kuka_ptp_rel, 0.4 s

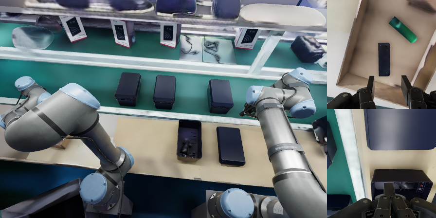R joints -95 -81 -108 -82 112 85, 411 -370 279, 0 37 -93, -100 0 0, 0. L joints -30 -102 -110 -58 90 -134, 378 691 118, 0 1 -100, -23 97 1, 40. Camera -117 6 1022, 57 4 -82, 9 -100 2

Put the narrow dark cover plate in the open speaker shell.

L: PTP_REL {A1 -0.01, A2 -1.92, A3 -1.65, A4 3.57, A5 -0.01, A6 -0.01}
L: GRIP(39.8)
